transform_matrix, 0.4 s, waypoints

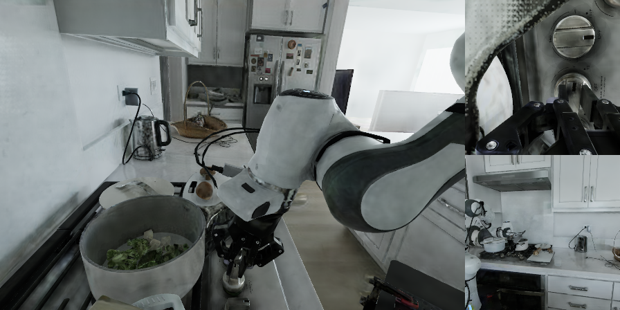R 427 319 50, 21 12 -97, -74 -63 -24, 18. Camera 225 584 408, 61 -71 -35, -75 -66 5
matrix: 0.635 -0.744 0.207 0.427 -0.771 -0.625 0.119 0.319 0.041 -0.235 -0.971 0.050; gripper: 0.018

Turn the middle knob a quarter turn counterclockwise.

matrix: 0.759 -0.624 0.184 0.422 -0.647 -0.754 0.111 0.320 0.070 -0.203 -0.977 0.047; gripper: 0.019
